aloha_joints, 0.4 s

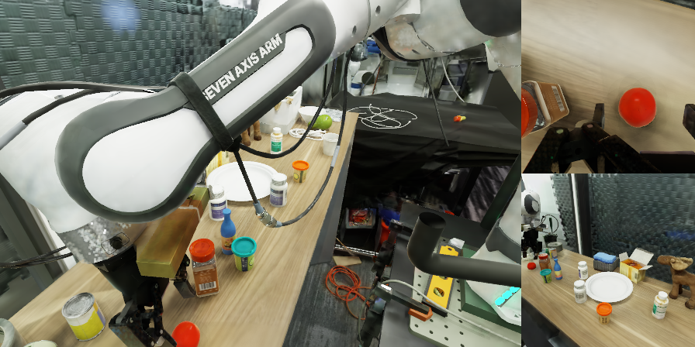R joints 20 46 28 -79 -13 102 26, 473 435 69, -31 -14 -94, -39 92 -1, 71. Camera 246 588 470, 43 -74 -52, -86 -50 0
[0.355, 0.808, 0.484, -1.380, -0.231, 1.778, 0.452, 0.87]

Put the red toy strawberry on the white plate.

[0.365, 0.847, 0.474, -1.387, -0.245, 1.822, 0.457, 0.87]
